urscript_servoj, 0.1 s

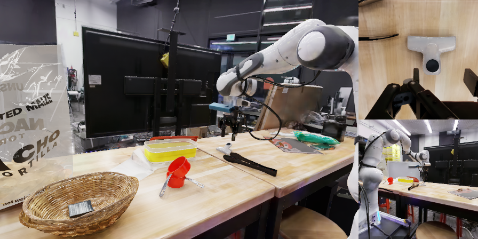R joints -9 15 -9 -102 3 118 73, 603 -191 73, 0 0 -100, 100 -5 0, 67. Camera -22 603 334, 79 -59 -18, -59 -80 6
servoj([-0.1576, 0.2676, -0.1631, -1.7754, 0.0502, 2.0555, 1.2770])
rq_move(62)

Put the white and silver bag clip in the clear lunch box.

servoj([-0.1662, 0.2796, -0.1617, -1.8404, 0.0608, 2.1250, 1.2693])
rq_move(83)
